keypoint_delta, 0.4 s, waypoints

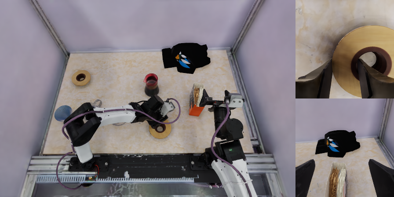R 265 670 401, 5 -19 98, 100 7 -3, 91. L 16 926 375, 50 83 24, 45 -1 -89, 40. Camera 955, -3 87 49, 100 4 0

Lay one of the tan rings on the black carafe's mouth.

R500500500500500500500500500 L491426549481499550513498476
